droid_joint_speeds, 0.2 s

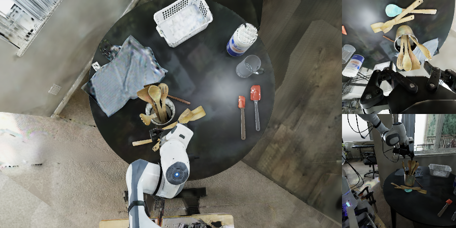R joints -35 2 31 -136 20 163 -29, 604 -43 357, 44 8 -89, -14 99 1, 87. Camera 578 -54 1390, 7 -1 -100, -5 -100 0

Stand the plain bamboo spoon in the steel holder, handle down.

[0.02, 0.00, -0.02, 0.00, 0.02, 0.01, -0.02, 0.00]
